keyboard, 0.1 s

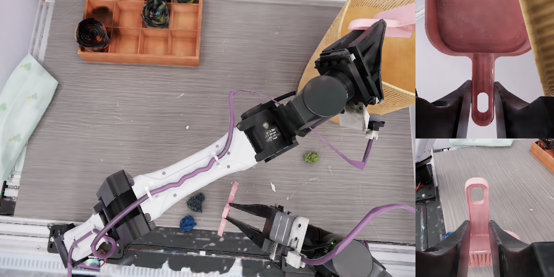R 47 533 -47, -94 5 33, 33 -1 94, 22. L 267 393 247, 78 -5 63, -25 89 37, 25. Camera 751, 0 98 18, 100 0 0

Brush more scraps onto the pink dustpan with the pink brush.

R> x22 L> x25
